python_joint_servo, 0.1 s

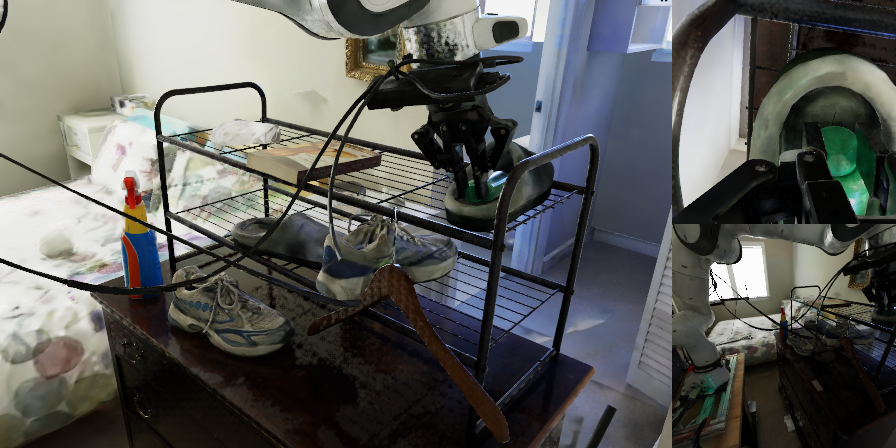R joints -10 21 -13 -81 2 118 -31, 688 -278 356, 24 -14 -96, -15 97 -18, 22. Camera 112 -642 576, 63 68 -38, 73 -68 0
arm.servo_j([-0.176, 0.360, -0.235, -1.417, 0.033, 2.068, -0.546])
arm.gripper.move(0.022)

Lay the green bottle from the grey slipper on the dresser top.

arm.servo_j([-0.178, 0.383, -0.242, -1.281, -0.008, 1.864, -0.532])
arm.gripper.move(0.000)
